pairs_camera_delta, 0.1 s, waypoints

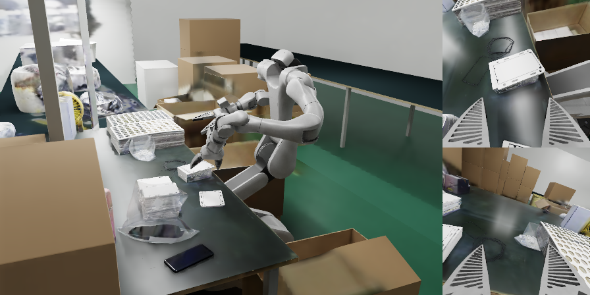R -129 -121 2196, -89 44 -14, -41 -59 70, 119. L -79 93 1864, -28 56 78, 95 4 31, 119. Camera 825, 0 -94 -34

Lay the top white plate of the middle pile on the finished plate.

L: position x=-29 y=-26 z=+38 rotation rx=-10.0 ry=+29.5 rz=+9.6
